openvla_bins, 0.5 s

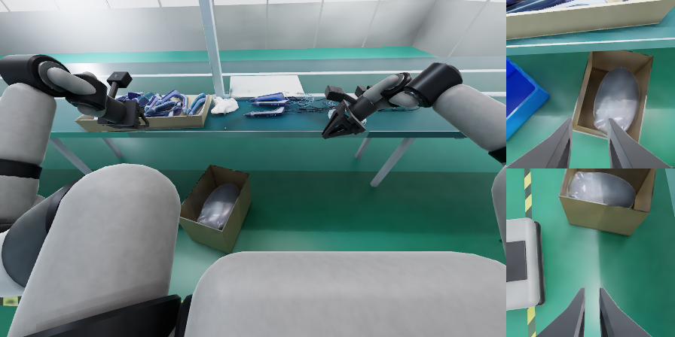R 228 -107 530, -59 50 64, 13 -72 68, 11. L -347 -140 532, 8 7 99, 100 5 -8, 27. Base. Camera 402, -2 -69 -72

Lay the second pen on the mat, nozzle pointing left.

128 128 128 128 128 128 32 128 128 128 128 128 128 77 147 124 128
